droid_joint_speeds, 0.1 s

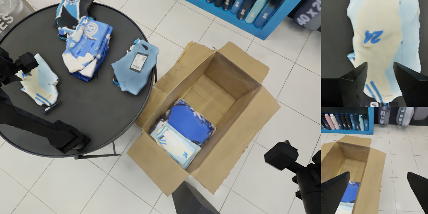R joints 1 69 73 -45 0 -2, 347 -308 286, 76 0 -65, 2 -100 3, 86. L joints 75 103 75 -54 2 8, 95 652 80, 6 12 -99, 92 -40 1, 39. Camera 147 0 753, 21 14 -97, 55 -84 0

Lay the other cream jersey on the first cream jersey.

[0.00, 0.00, 0.00, 0.00, 0.00, 0.00, 0.00, -0.52, -0.05, 0.59, -0.63, 0.05, 0.12, 0.41]
